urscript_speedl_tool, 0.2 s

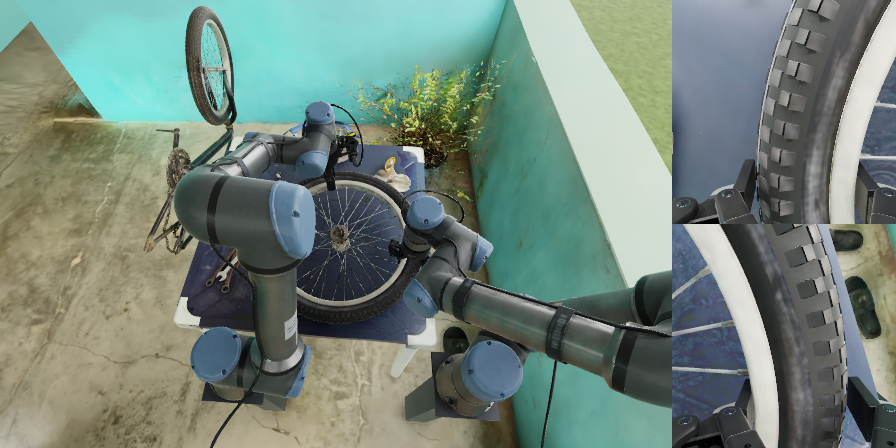R 214 953 455, 8 99 7, 92 -4 -39, 63. L -24 947 762, 8 99 7, 14 6 -99, 63. Camera 1049, 0 85 53, 100 1 0

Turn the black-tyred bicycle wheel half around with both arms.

speedl(in_tool([0.183, -0.008, 0.013, 0.05, -0.08, -0.78]), a=5) # right
rq_move(192) # right
speedl(in_tool([-0.167, 0.008, 0.014, -0.05, -0.08, -0.81]), a=5) # left
rq_move(191) # left
